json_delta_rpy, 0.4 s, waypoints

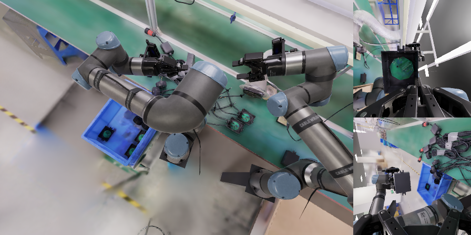R 323 136 633, -17 87 -46, 7 -46 -89, 87. L 269 324 631, 19 -96 19, -7 18 98, 3. Camera -112 215 1239, 28 11 -96, 35 -94 0

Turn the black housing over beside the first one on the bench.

{"right": {"position": {"x": 16.9, "y": 69.1, "z": 50.9}, "rotation": {"roll": 5.8, "pitch": -0.1, "yaw": 2.0}, "grip": 1.00}, "left": {"position": {"x": 29.0, "y": -55.7, "z": 64.6}, "rotation": {"roll": -11.3, "pitch": 0.0, "yaw": 1.6}, "grip": 0.00}}
